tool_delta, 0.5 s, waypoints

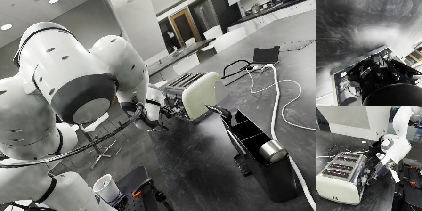R -104 352 877, 35 73 58, -33 -48 81, 27. Camera 407, -16 30 94, 88 47 0

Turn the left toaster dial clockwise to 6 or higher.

R500500500496500503473
